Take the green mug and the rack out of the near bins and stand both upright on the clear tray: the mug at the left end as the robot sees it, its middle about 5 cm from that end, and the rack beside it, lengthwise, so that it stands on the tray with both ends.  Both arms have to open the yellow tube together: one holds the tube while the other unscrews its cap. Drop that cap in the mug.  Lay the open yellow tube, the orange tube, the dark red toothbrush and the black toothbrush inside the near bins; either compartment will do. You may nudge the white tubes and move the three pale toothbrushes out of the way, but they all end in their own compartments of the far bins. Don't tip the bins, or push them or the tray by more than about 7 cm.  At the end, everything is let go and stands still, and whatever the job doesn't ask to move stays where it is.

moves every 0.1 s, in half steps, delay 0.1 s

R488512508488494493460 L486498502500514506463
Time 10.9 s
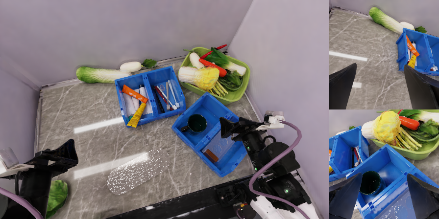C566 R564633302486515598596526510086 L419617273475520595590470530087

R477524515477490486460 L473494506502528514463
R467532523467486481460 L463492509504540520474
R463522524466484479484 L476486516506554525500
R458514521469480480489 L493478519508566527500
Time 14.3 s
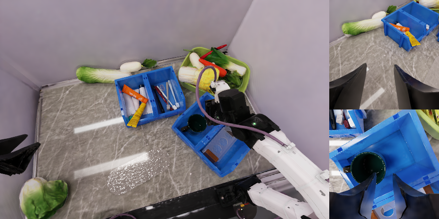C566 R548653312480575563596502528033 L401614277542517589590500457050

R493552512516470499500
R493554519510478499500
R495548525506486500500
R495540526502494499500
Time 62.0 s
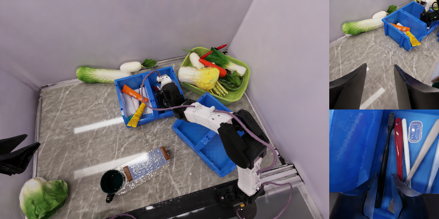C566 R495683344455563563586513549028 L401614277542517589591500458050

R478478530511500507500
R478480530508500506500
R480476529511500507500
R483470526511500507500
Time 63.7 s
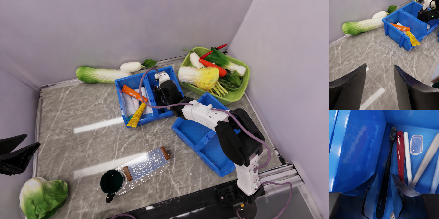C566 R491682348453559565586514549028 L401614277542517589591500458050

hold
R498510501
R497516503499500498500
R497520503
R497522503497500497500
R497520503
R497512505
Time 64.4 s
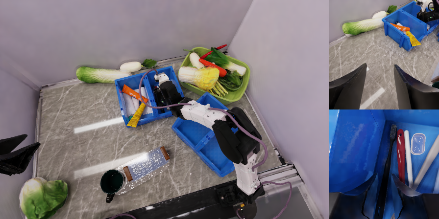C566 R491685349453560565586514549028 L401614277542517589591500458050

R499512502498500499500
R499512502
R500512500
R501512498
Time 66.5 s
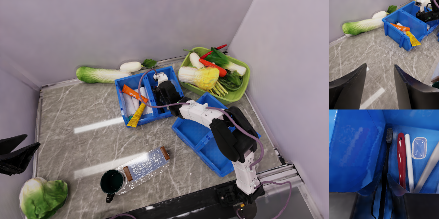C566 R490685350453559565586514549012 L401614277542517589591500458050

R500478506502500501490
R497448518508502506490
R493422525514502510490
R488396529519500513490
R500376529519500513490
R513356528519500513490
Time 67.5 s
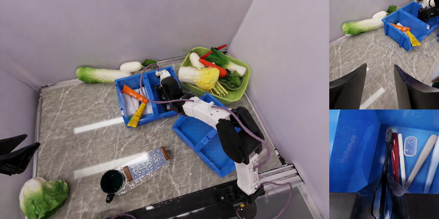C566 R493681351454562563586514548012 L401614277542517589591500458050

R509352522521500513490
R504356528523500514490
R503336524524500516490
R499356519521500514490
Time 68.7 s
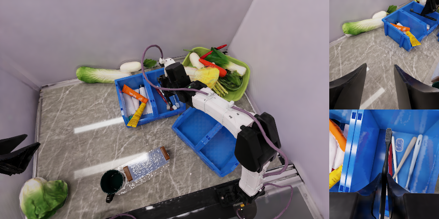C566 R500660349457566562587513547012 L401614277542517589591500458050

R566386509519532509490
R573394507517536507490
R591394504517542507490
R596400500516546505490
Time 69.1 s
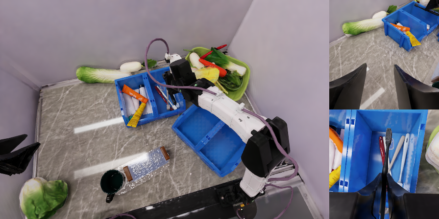C566 R506654349464565567591511539012 L401614277542517589591500458050

R587414499516544505490
R591422489514548504490
R595426482513552502490
R578430482514544504490
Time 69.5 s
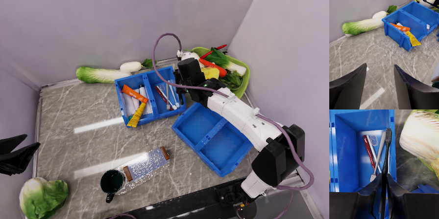C566 R519650347480567572598508520012 L401614277542517589591500458050

R579432470516548504490
R577438458515552502490
R562444464516544504490
R558448455517546501490
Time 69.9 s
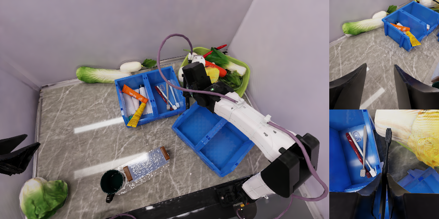C566 R528649342495568573600504504012 L401614277542517589591500458050

R548454446517546501490
R540460446517540501490
R540462438517542501490
R544464432517546501490
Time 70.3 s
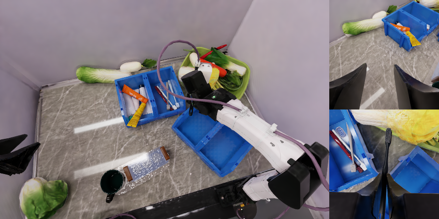C566 R534650334509569572599500488012 L401614277542517589591500458050

R543466435517546501490
R541478429519546501490
R546488430519548501490
R541486448519540501490
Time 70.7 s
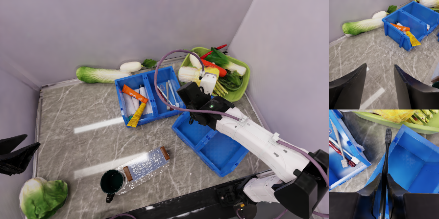C566 R538652323523568569596496471012 L401614277542517589591500458050

R533502465520532502490
R527518479522526504490
R523524485522522504490
R510530499523516506490
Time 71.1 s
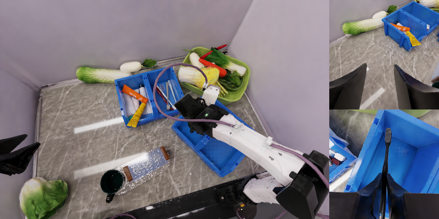C566 R543661314536569563591490459012 L401614277542517589591500458050

R498532515528512508490
R494546523526508509490
R492532521523506508490
R489532524523506508490
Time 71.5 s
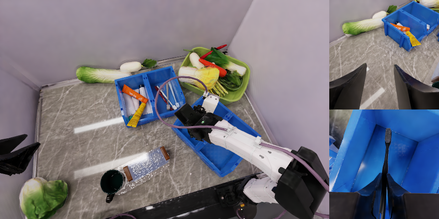C566 R545670313537568563590491457012 L401614277542517589591500458050

R487524527526506509490
R489528524524506509490
R492526521523506506490
R491514524523506508490
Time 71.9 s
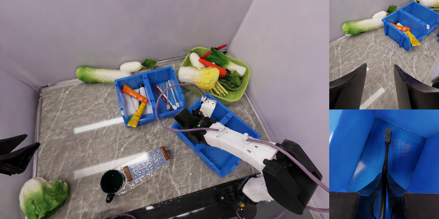C566 R544679313537568564590492456012 L401614277542517589591500458050

R489498524523504508490
R490494522523504506490
R492490521521504506490
R495494518520504504490
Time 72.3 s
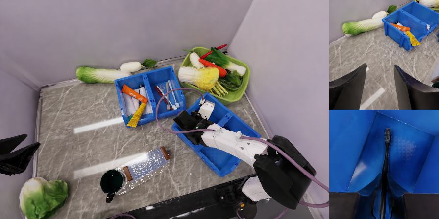C566 R544684314536567565590494456012 L401614277542517589591500458050

R496494516520504502490
R496496516518504503490
R494498514516504504490
R495498512514504504490
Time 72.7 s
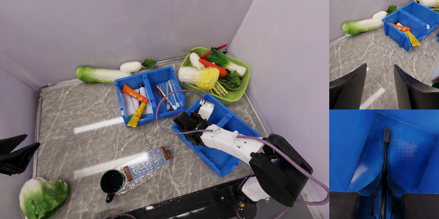C566 R544686315536565567589496455012 L401614277542517589591500458050

R496498507511504503490
R495498506511502503490
R497498503509502503490
R497498503509502503490
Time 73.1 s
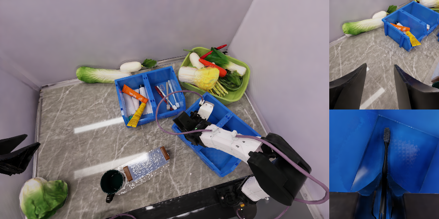C566 R544686315537564568589496455012 L401614277542517589591500458050

R497498503507502504490
R496498501507502504490
R496498501507502504490
R496498501507502504490
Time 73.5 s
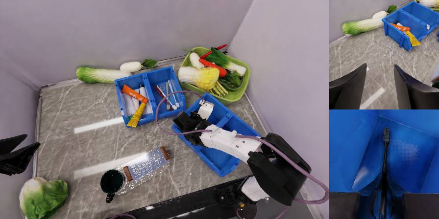C566 R543686316537563568589497455012 L401614277542517589591500458050

R498498501506502505490
R498498501506502505490
R498498501505502503518
R498498499505502503518
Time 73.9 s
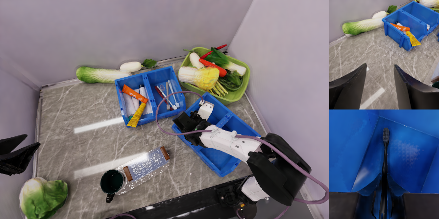C566 R543686316537563569589497455012 L401614277542517589591500458050

R498498499505502503516
R496496501504500505500
R496496501
R496496501
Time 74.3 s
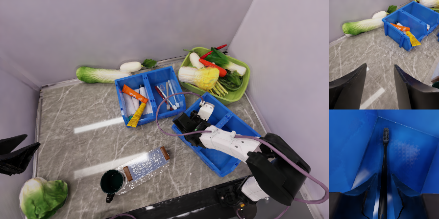C566 R544686316537562569589498454028 L401614277542517589591500458050

R496496499
R486448510507498508500
R475400520513498515500
R475352527518494518500
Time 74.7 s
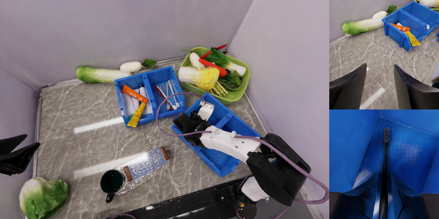C566 R543685316536562569589499454028 L401614277542517589591500458050

R477362528519494515500
R485350527521490514500
R500354513511484501500
R506338506506478492500
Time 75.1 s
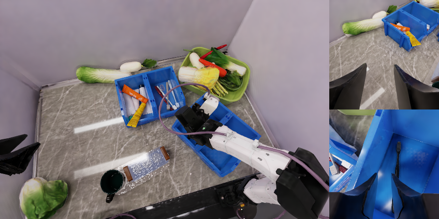C566 R539668319527559576590513458028 L401614277542517589591500458050

R496332514506470492512
R491346517505466488512
R478388530504458484509
R464416540501454481500
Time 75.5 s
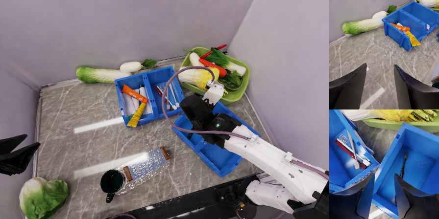C566 R535646321515557581595515471039 L401614277542517589591500458050

R449436551502450480500
R435444562504446484500
R428472566504446486500
R427490568505446488500
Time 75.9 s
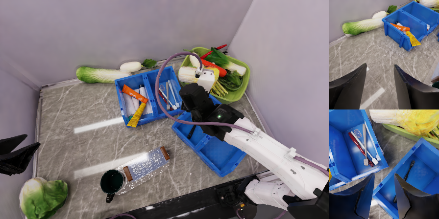C566 R526641326498559581600507497040 L401614277542517589591500458050

R446488556508460493500
R446496556510462497500
R447498558513462500500
R446500564515464502500
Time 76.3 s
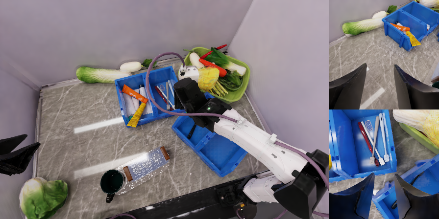C566 R519647330487563577599503515040 L401614277542517589591500458050

R445512567515464502500
R443518566515466502500
R443518566516466504500
R453506558516472505500
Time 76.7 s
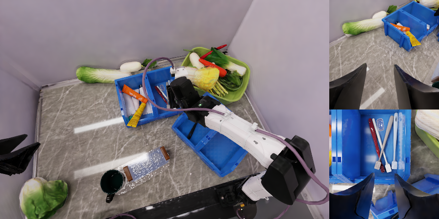C566 R511658336474565571594501533040 L401614277542517589591500458050

R459494556516476505500
R465482557519480507500
R467478556519482509500
R468478554517484507500
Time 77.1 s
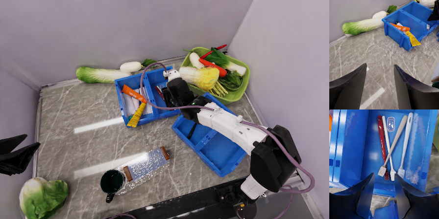C566 R506665338466566567590502543040 L401614277542517589591500458050

R474474552517486507500
R477468549517488507500
R479464548519490507500
R481464548519492507500
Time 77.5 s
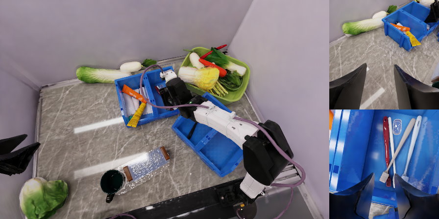C566 R504668340462566565587502549040 L401614277542517589591500458050

R482466549517492507500
R483468547517492507500
R487464546517494507500
R490460543517498507500
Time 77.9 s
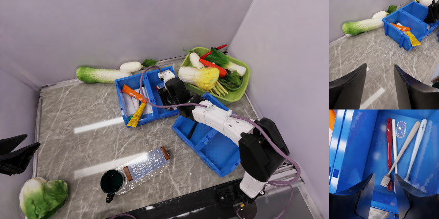C566 R502670341460566564586502551040 L401614277542517589591500458050

R492456542517500507500
R494454542517500507500
R493456540516500505500
R493456540516500505500
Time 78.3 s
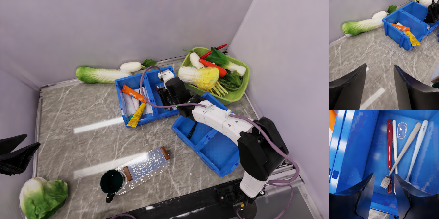C566 R501670342459565564585502552040 L401614277542517589591500458050

R494460535514500506500
R499474523509500503500
R501490510
hold
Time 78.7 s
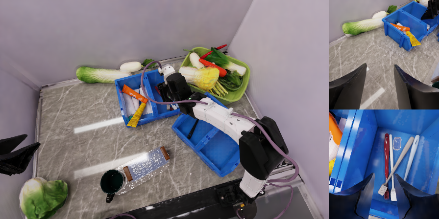C566 R501665346457559568585501552040 L401614277542517589591500458050

R499504496
R499504496
R499504496
R499502496
R499502496
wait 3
R493526498495500497500
R487548498492498494500
R487550498492498494500
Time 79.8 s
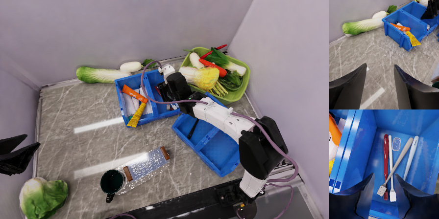C566 R501665347458560568585501552040 L401614277542517589591500458050

R491554498489500493500
R494542500492500494500
R493532504494500495500
R494532502494500495500
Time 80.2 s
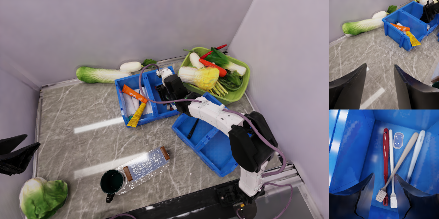C566 R500674348460564565585500552040 L401614277542517589591500458050

R498528499494500495500
R498524499494500495500
R498520499495500497500
R498520499
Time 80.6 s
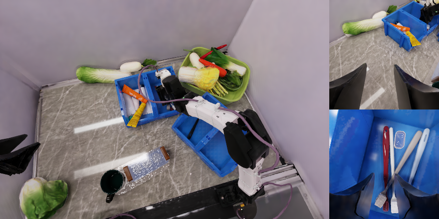C566 R499678349461566564585500552040 L401614277542517589591500458050

R498522499495500497500
R498524499494500495500
R498518499
R501512496
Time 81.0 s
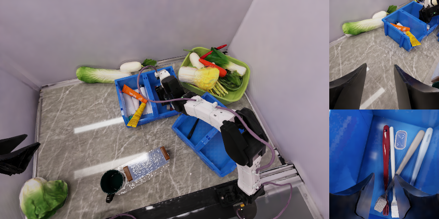C566 R499680350461567563585500552040 L401614277542517589591500458050

R502506493
R502504493
R502504493
R502504493
R500504494
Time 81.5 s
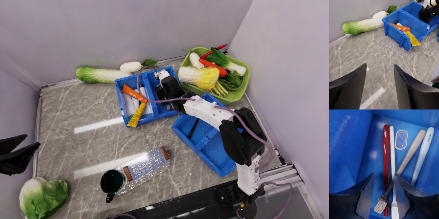C566 R499681349462568563585500552040 L401614277542517589591500458050

R501502496
R499502496
hold
hold
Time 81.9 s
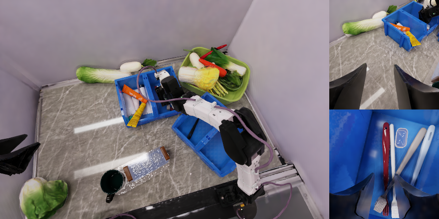C566 R499681349462569562585500552040 L401614277542517589591500458050

hold
R498504499500500500480
R496510501498500501480
R497518503498500499486
